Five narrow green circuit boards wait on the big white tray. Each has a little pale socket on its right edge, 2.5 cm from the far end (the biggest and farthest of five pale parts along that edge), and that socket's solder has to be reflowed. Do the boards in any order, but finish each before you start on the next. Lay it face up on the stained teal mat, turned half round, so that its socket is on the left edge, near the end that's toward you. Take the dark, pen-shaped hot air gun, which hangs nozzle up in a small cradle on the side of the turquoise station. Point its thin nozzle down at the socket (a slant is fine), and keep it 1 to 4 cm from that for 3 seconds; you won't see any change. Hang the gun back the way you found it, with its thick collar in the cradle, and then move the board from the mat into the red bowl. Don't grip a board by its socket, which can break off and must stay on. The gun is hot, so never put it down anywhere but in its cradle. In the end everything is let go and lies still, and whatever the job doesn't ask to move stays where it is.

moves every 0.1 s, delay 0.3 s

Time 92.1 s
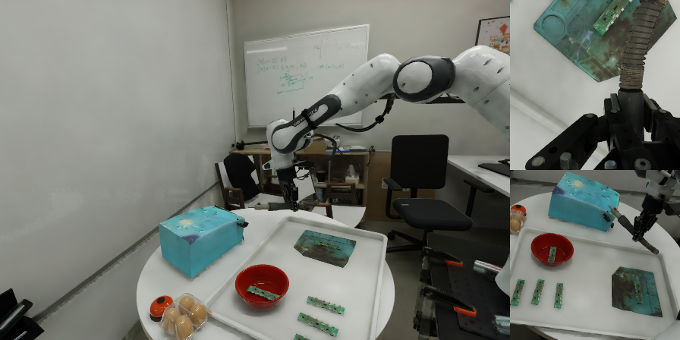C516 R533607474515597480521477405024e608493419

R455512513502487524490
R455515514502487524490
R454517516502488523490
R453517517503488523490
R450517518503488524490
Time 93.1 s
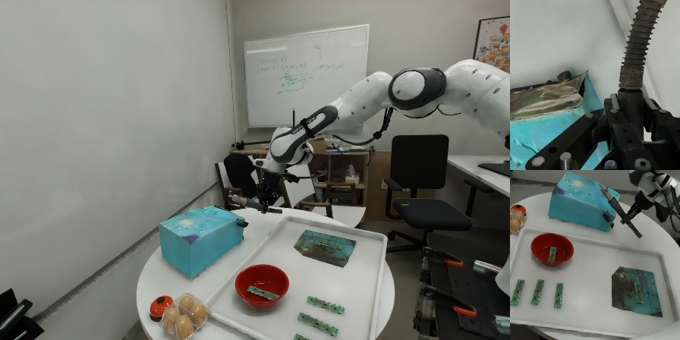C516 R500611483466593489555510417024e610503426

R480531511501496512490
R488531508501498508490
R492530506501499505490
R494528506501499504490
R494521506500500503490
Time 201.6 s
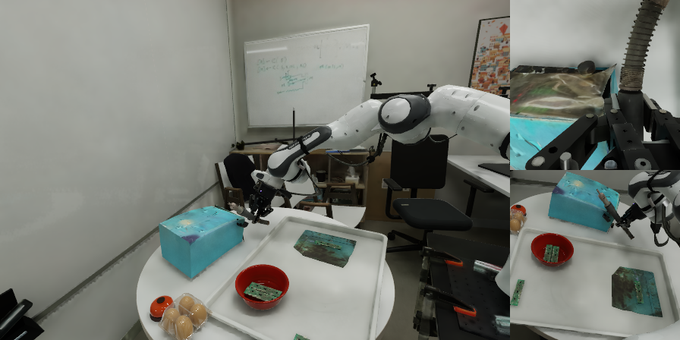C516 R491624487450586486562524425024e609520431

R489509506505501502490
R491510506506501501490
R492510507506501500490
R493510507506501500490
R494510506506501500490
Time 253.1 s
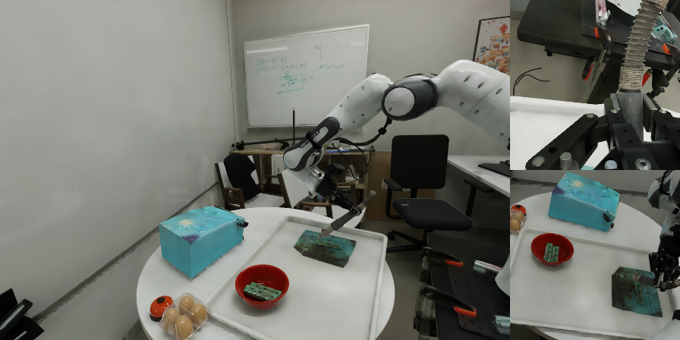C516 R588603454562548438447468422024e607503424

R454500517506486524490
R454501517506486524490
R454501517506486524490
R455501516506486524490
R455502516506486524490
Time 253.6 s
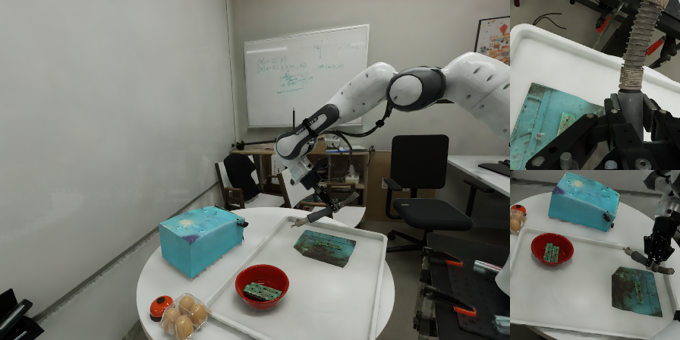C516 R570603460553569452470462412024e607498421

R455502515506486524490
R456503514506486524490
R456504512506486524490
R457504511505486524490
R457504511505486524490
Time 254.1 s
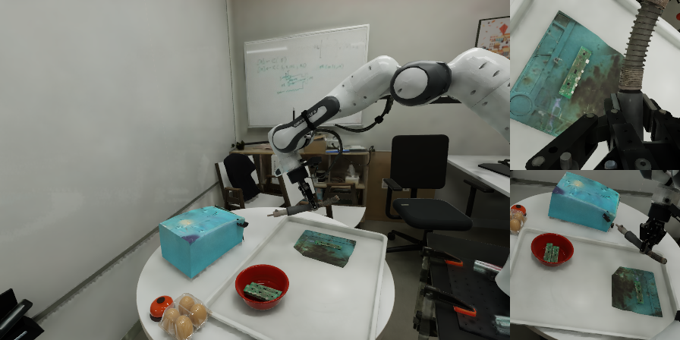C516 R552604468537586466496465407024e608495419

R457504511504487524490
R456505510504487525490
R455505510504487525490
R455507510504487525490
R454509510504487525490
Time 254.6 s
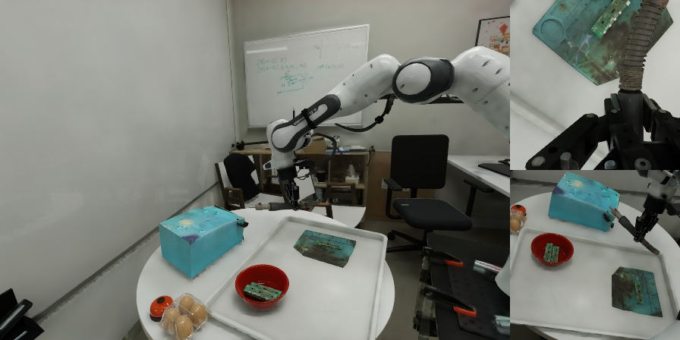C516 R534606474516596478521475405024e608494419

R453511511504488525490
R453514512504488525490
R452515512504488524490
R451515514505487524490
R448515515505487525490
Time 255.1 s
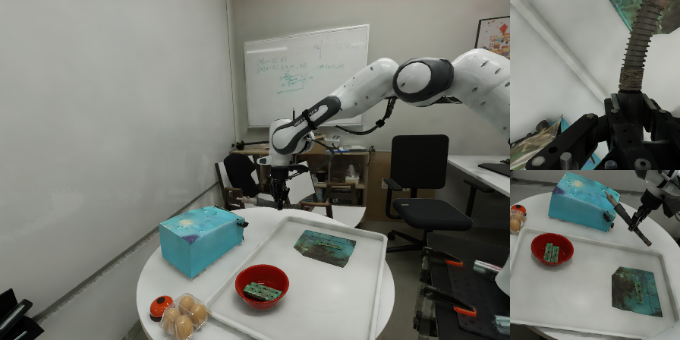C516 R516608480488598485542492410024e610496422

R446514517505488525490
R446514518505488525490
R445515519506488526490
R454520515505490522490
R464525512504493518490
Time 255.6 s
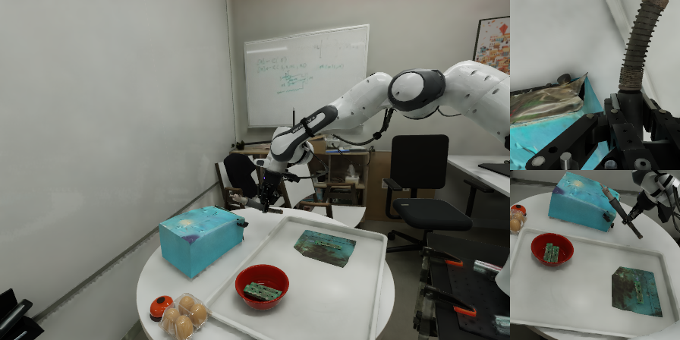C516 R501611484466593487555508417024e610504427

R477528507503496513490
R485528503503498509490
R489528501503499505490
R491526500503500503490
R490519500503500503490
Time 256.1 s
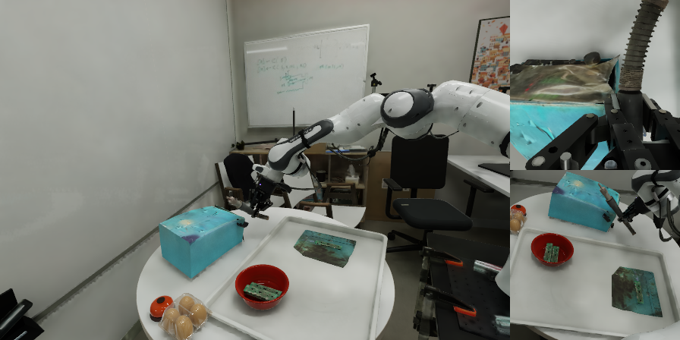C516 R490618488450586486561523424024e610517432

R491518501504500502490
R492517502505500501490
R492516502506499500490
R493516503507499500490
R494516504507499499490
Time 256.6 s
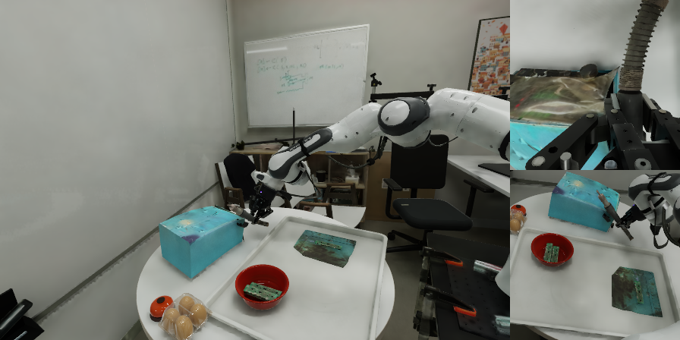C516 R490625488449585486560524424024e609523432

R495516504507499499490
R496515505507499499490
R496515505507500499490
R496515505506500499490
R496512504505500499490
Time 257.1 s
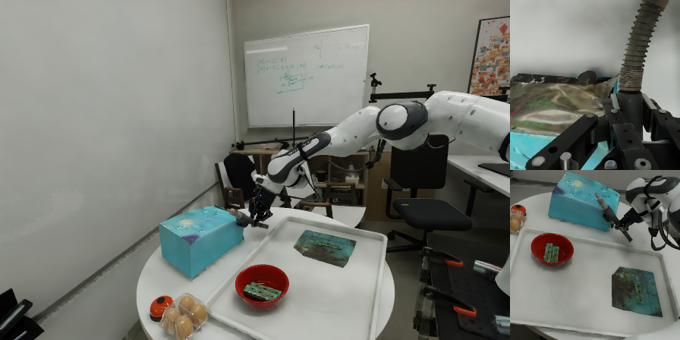C516 R490629488450586488561525425024e608525431

R496510503505500500490
R496508502505500500490
R495507502505500500490
R496507501504500500490
R496507501504500500490
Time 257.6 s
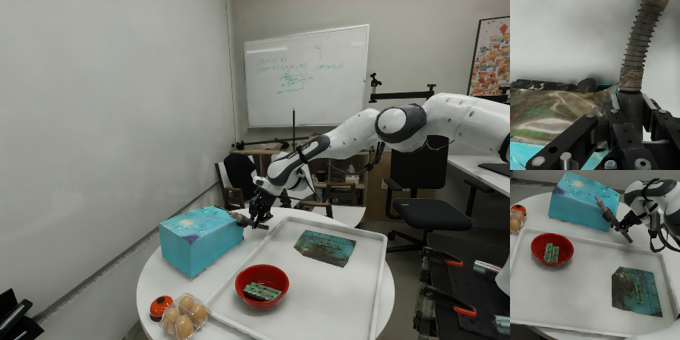C516 R490631489450586490561526425024e607527431

R496506500504499500490
R497504500
R498502501
hold
hold
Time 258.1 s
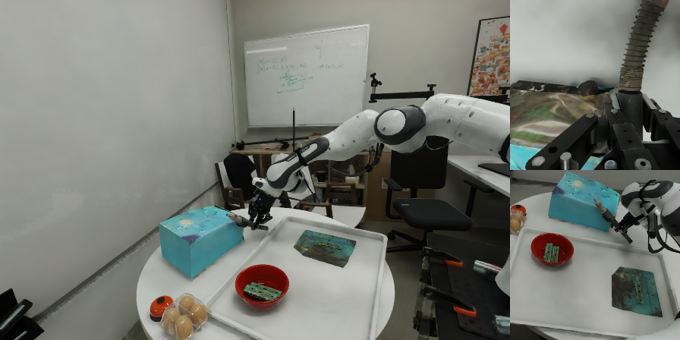C516 R489633489451587493561529426024e606527430

hold
hold
hold
hold
R500499499499500500520
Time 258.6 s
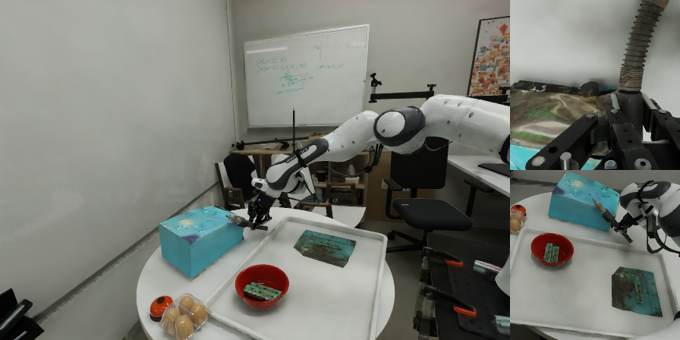C516 R489633490451587494562530427024e605528430

R501499499499500500520
R501499499499500500520
R501500498499500500512
R501500498
R501500498
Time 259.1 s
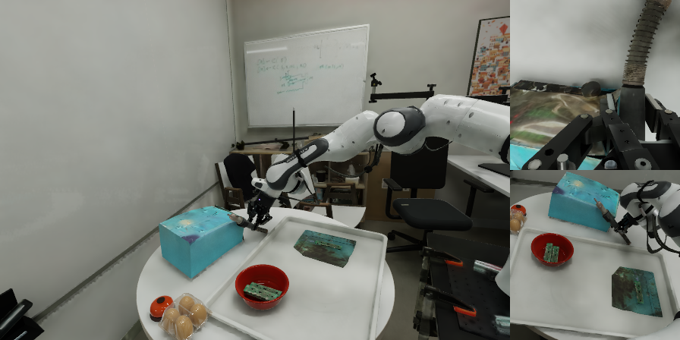C516 R489633490451587494562530427037e605528430

R508489499
R514478500
R524469499498503499500
R533462495498504498500
R544469489497510495500
R552479483496515492500
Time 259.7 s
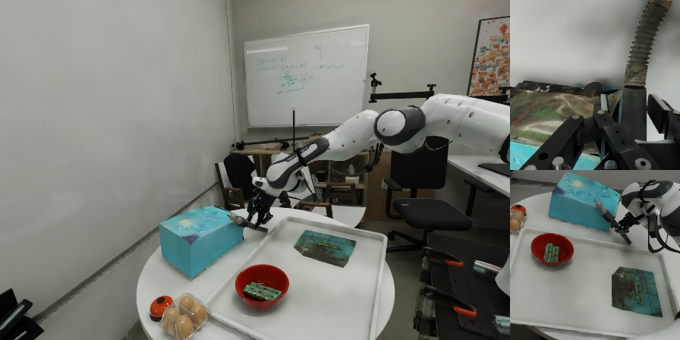C516 R490631491450586494561530426044e606526430

R558492478495520490500
R562500477495523488500
R564502478496525488500
R564502479496526487500
R563500479497526488500
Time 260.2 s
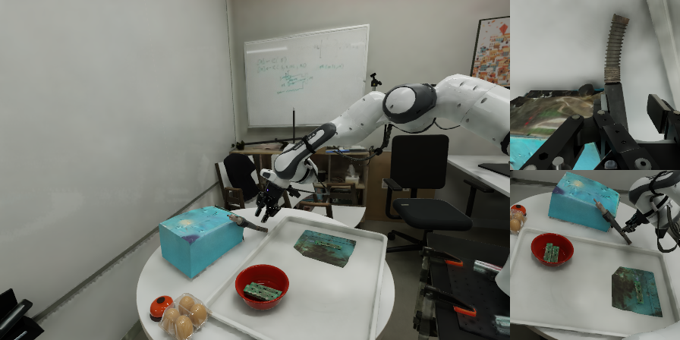C516 R501624490453588496551523417044e611511431

R562498480497526488500
R561497480497526488500
R561497481497526489500
R560497481497526489500
R560497481497526490500
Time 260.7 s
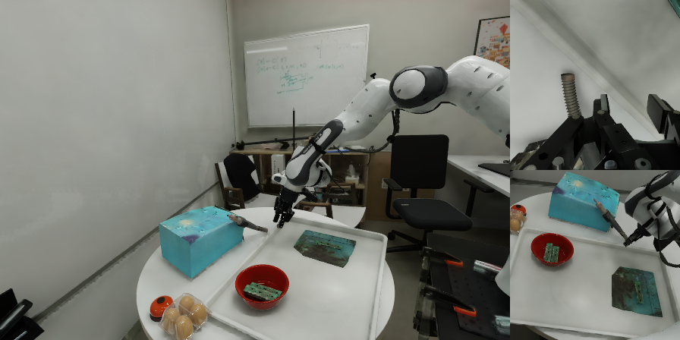C516 R521629484467594501524510403044e611498424

R559498481497526490500
R559498481497526490500
R558498481497526490500
R557498480497526490500
R543495483498519493500
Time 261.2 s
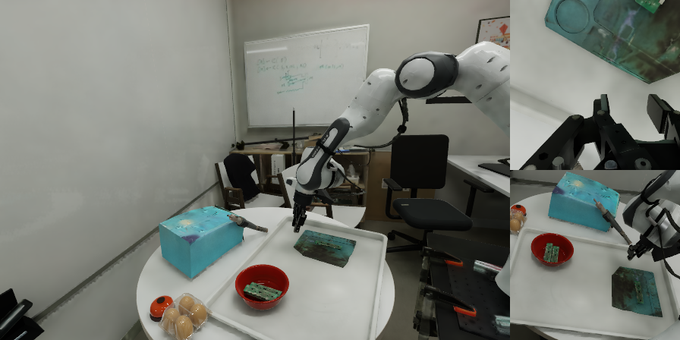C516 R538631479479598503498503400044e610490418

R540494483497518493500
R538494484497517494500
R538494485497516494500
R530494487498513495500
R527494487498511496500
